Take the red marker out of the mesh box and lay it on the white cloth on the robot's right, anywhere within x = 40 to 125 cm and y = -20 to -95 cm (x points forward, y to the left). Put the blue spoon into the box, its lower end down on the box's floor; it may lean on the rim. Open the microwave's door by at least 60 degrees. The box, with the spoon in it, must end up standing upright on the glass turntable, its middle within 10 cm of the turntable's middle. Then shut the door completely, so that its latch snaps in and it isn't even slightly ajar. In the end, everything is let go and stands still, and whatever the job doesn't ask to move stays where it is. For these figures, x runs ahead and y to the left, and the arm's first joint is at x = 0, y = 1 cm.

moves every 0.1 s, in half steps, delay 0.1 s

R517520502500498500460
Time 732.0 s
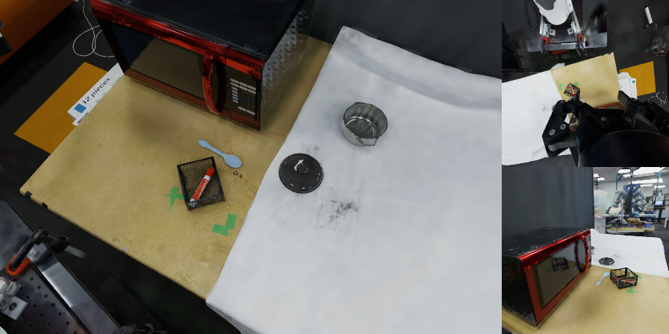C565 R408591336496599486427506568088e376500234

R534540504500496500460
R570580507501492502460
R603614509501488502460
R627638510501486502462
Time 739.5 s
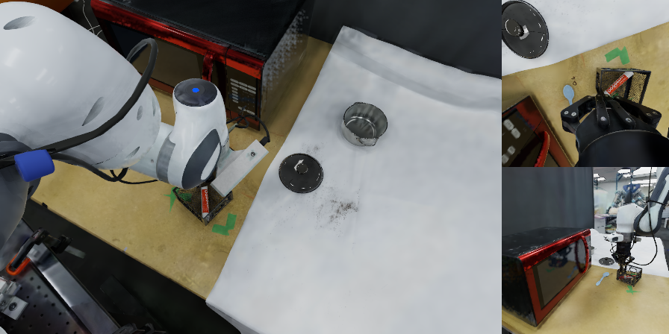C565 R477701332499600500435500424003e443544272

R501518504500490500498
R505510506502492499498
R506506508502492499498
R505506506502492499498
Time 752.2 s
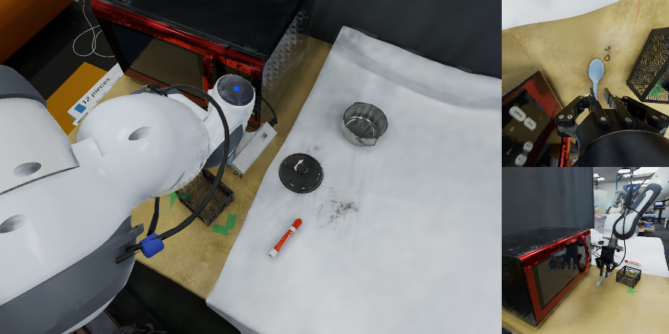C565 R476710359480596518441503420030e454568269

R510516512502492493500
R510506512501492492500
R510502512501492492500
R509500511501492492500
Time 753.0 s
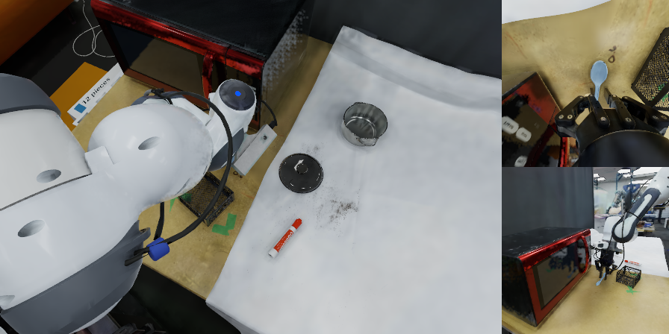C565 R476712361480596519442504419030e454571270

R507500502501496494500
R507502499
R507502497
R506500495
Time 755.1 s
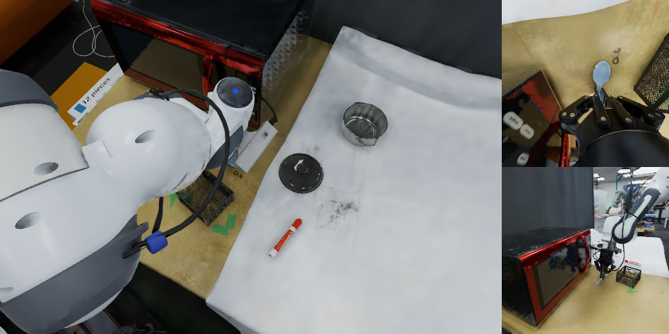C565 R478712361483597519444506418013e453570271

R497456497
R492412483504516505490
R485374471509532508490
R476358448516554513490
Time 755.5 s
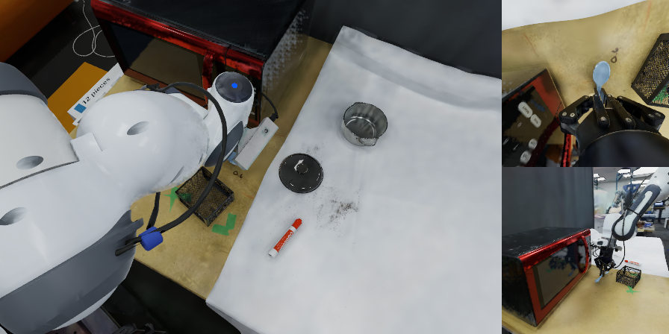C565 R478704361484597520440507420013e453563267

R468356428523568515490
R459378405526576520490
R450400391529578520490
R445434385530574522490
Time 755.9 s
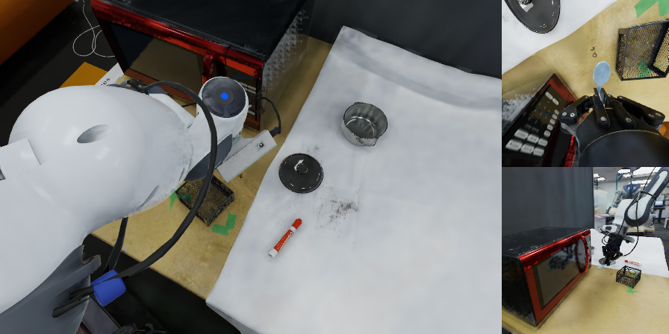C565 R476687350487592536416510446013e453549254

R445458385532570520490
R454476408527556517490
R464482434524544514490
R479482468520530509490
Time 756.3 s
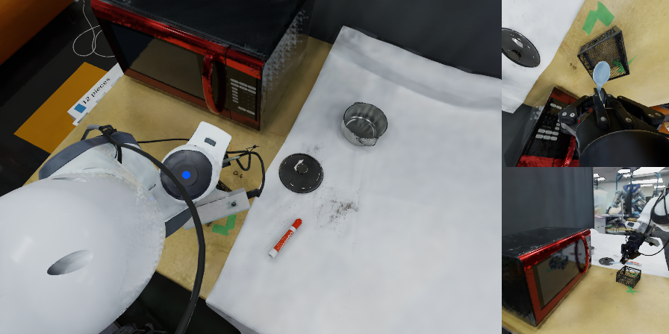C565 R469685331493587549404507474013e454543239

R491482495518522506490
R497482515514516504490
R503484526513510503490
R508482532511508501490
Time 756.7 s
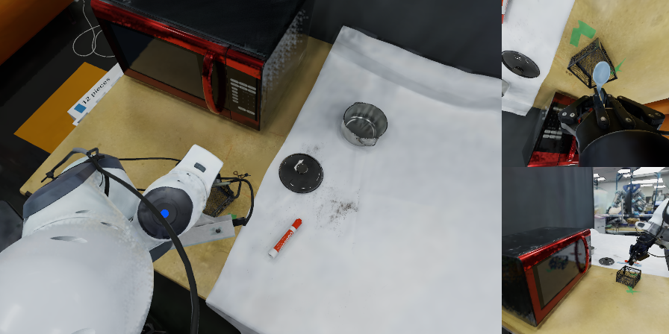C565 R467685326495585552402506481013e455543233

R511484532511506501490
R511484532510506502490
R511486530510506502490
R511488527508506501490
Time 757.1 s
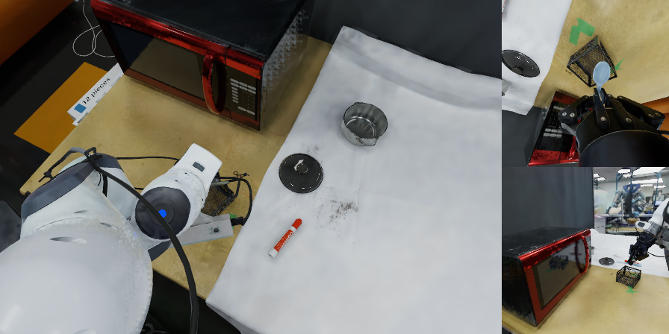C565 R467683328495584554402505482013e455544233

R512494518506504501490
R509500511
R506502508
R503502503
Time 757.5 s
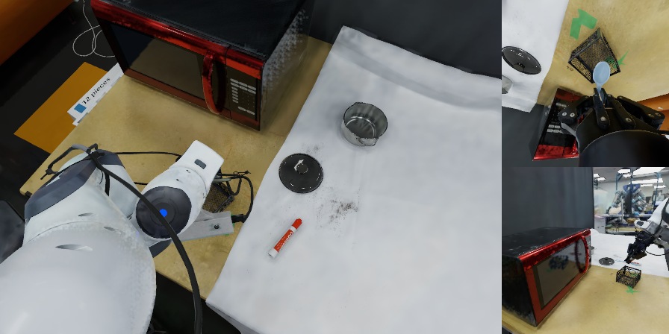C565 R468683330496583556401506485013e455545232

hold
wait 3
R501514502508502501490
R504528505520504502490
R506550508534508504490
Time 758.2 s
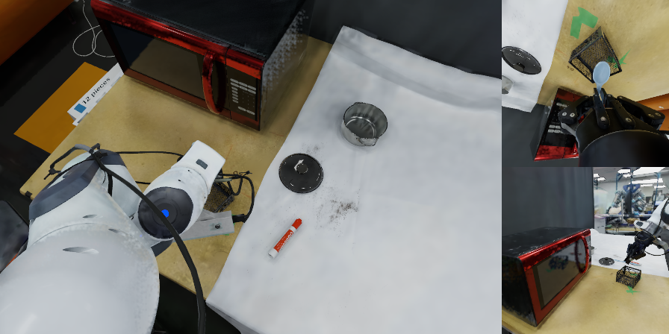C565 R468683331496582558401505486013e457550229

R509568511545510505490
R509578505539508504490
R510582502532506502490
R510574500522504498490
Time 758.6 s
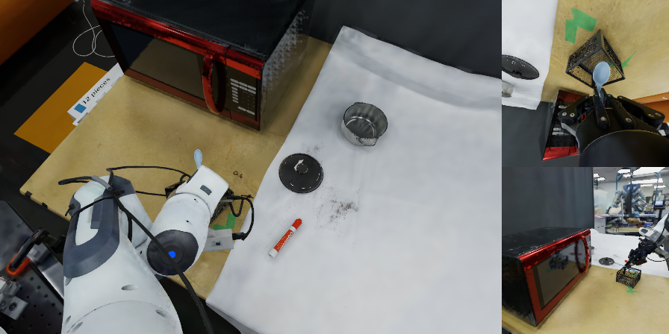C565 R469693329496572570400503491013e461567217

R509566495513500497490
R506552495506498495490
R504540492503496495490
R499526493501496494490
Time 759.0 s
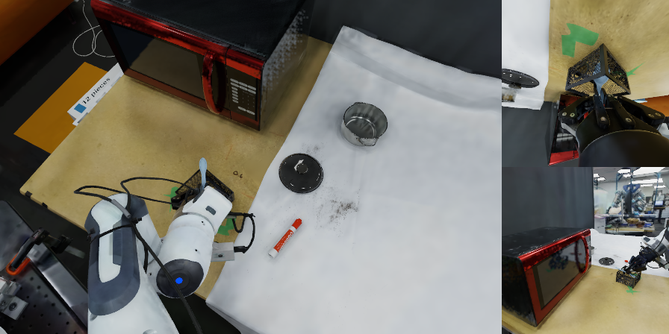C565 R470701328498568573400503494013e461581210

R498516494501494494490
R495510494501494494490
R495508494501494494490
R495508494499494496490
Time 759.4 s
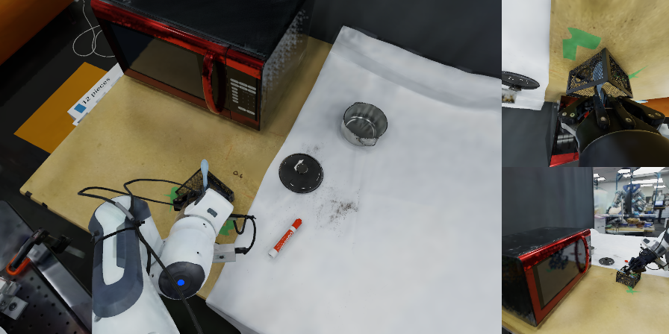C565 R471702328498568574400503494013e461583210

R494508492499494496490
R495508494
R496506495
R499504498
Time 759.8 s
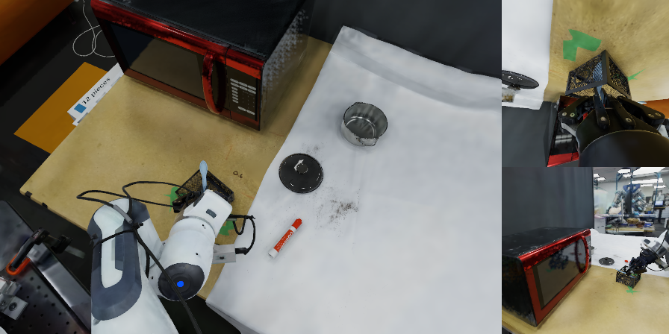C565 R470702328498568573400505492013e461583210

hold
hold
R500500500500500500534
R500498500500500500534
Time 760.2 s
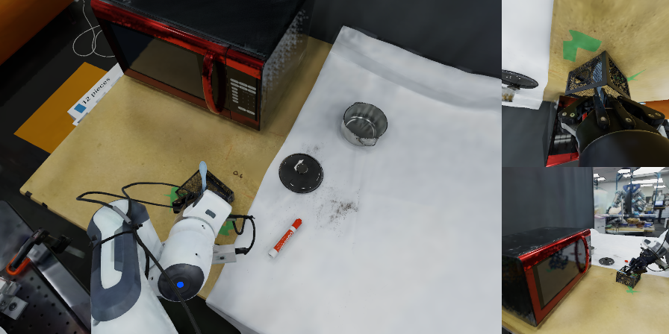C565 R470702328497568573400505492013e461583210

R500498500500500500533
R500496500501500502524
R497476497500500503515
R498452494500500503505
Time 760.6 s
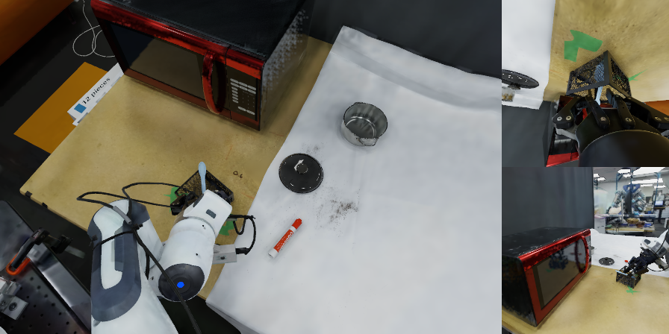C565 R471702328498568573401506492047e461582210

R497416493
R494382492495500504500
R485370520477500513500
R478372546456500522500
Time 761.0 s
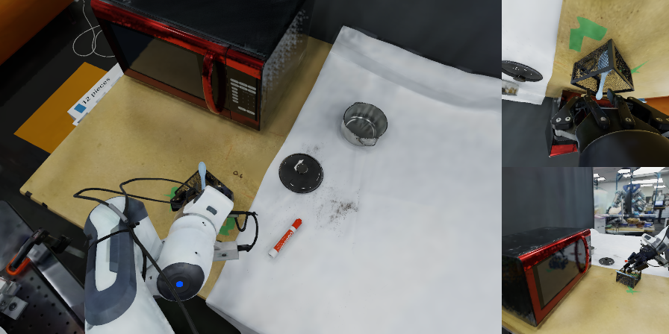C565 R473692329499566575400506493046e460574213

R473384581434500533500
R474390611420500534500
R483394625419510527500
R496396629424522515500
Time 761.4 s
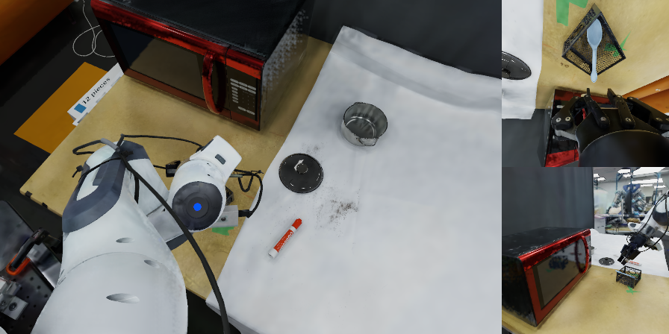C565 R468680344482583552402484492046e455549235

R506412616437540502500
R511432599448552493500
R512450588460560489500
R510460582467564485500
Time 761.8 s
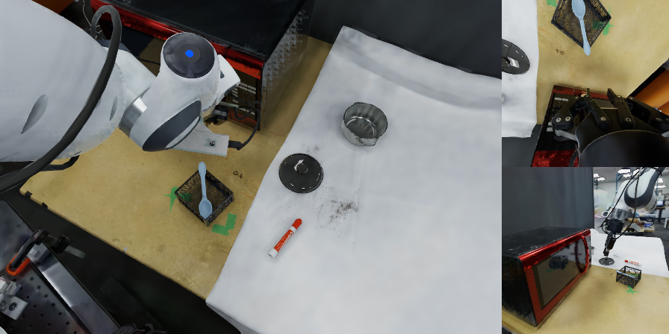C565 R468669362491595530402486514046e438533264

R514468584475556485500
R521474586477550485500
R527480578483536488500
R533488569485526491500
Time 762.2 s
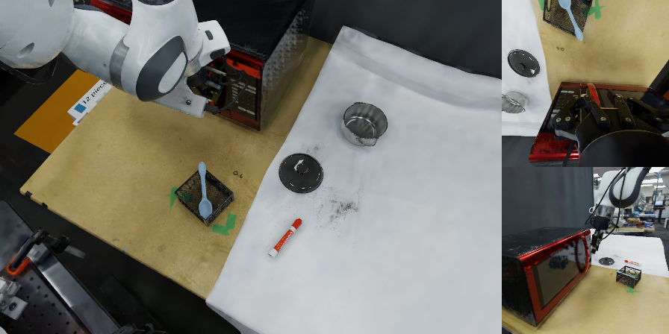C565 R469665375505598520407497538046e426532279

R529502551491516495500
R524512540493512498500
R513514523496510501500
R506512513496508501500
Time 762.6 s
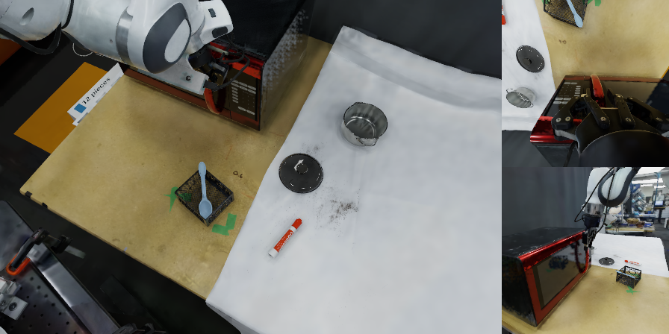C565 R474664382509598518409501542046e424535284

R498508507494506502500
R494504505494506502500
R490502503497506503500
R490502503497506503500
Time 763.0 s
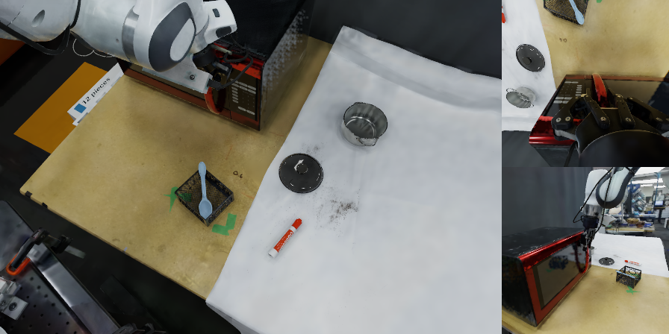C565 R475665382509598517409501542046e424536285

R491504502497506503500
R494502499
hold
hold
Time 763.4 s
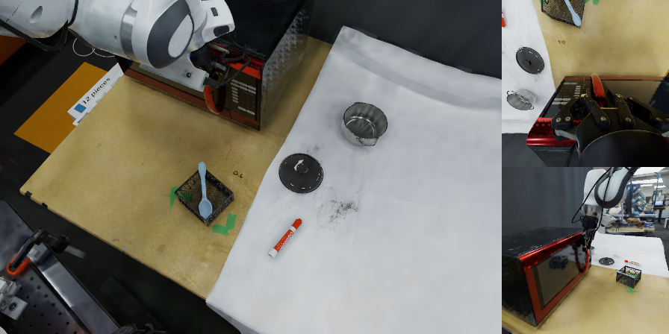C565 R473665383509598515410501544046e424537286

hold
hold
hold
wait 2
R498500501501500502460
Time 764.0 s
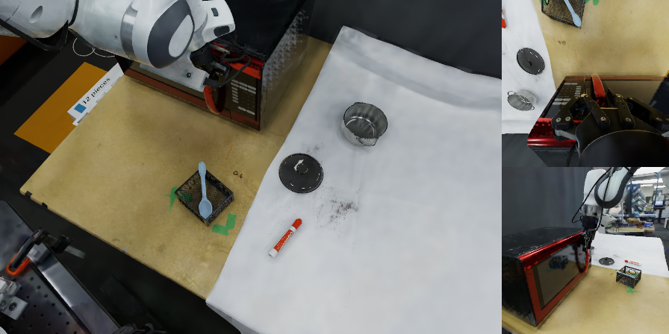C565 R474665382509598515411501545046e424537286

R500502503501500502460
R500502503501500502460
R500502503500500500467
R503502500500500500476
